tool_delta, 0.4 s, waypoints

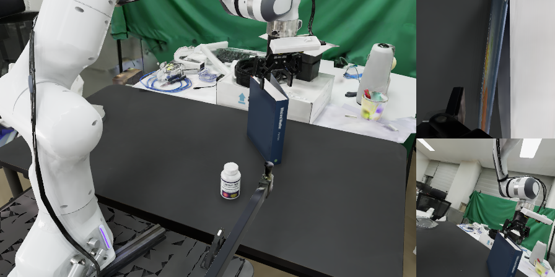R 210 475 1074, 1 100 0, -97 1 -23, 84. Camera 717, 0 52 85, 100 0 0

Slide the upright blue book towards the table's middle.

R477509541499500495499
